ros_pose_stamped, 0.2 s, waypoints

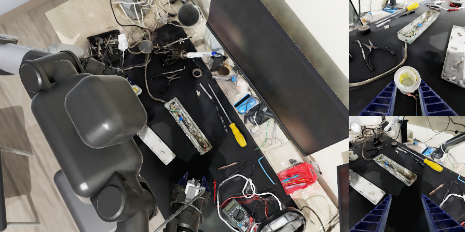R 215 -232 157, 61 61 -50, 71 -71 0, 58. L 196 204 39, 57 -69 -45, -77 -64 1, 39. Camera 92 -287 1471, 13 21 -97, 85 -52 0
right_pose: {position: {x: 0.2147, y: -0.2320, z: 0.1573}, orientation: {x: -0.800, y: -0.332, z: -0.461, w: 0.192}}
right_gripper: {position: 0.0584}
left_pose: {position: {x: 0.1962, y: 0.2036, z: 0.0395}, orientation: {x: 0.773, y: -0.357, z: 0.473, w: 0.226}}
left_gripper: {position: 0.0387}

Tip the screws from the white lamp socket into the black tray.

right_pose: {position: {x: 0.2146, y: -0.2318, z: 0.1573}, orientation: {x: -0.800, y: -0.332, z: -0.461, w: 0.193}}
right_gripper: {position: 0.0590}
left_pose: {position: {x: 0.1958, y: 0.1994, z: 0.0346}, orientation: {x: 0.772, y: -0.359, z: 0.473, w: 0.225}}
left_gripper: {position: 0.0000}
